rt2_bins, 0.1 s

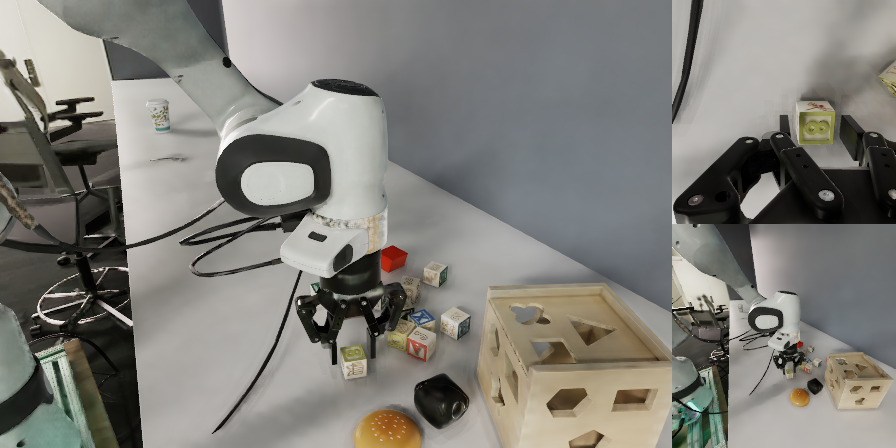R 392 -198 35, 0 0 -100, 90 -43 0, 47. Camera 110 -574 458, 52 73 -45, 81 -59 -4

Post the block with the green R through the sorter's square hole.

0 128 128 128 128 128 128 121
